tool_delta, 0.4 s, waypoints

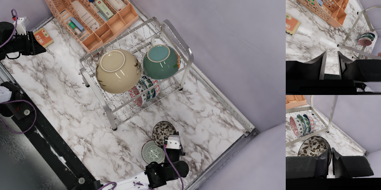R 132 1353 182, 17 19 97, 96 -26 -12, 6. L -457 1351 563, 60 65 46, 80 -54 -28, 35. Camera 1592, 0 97 25, 100 0 0

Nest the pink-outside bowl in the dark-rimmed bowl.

R448466459494479549494 L500500500500500500501
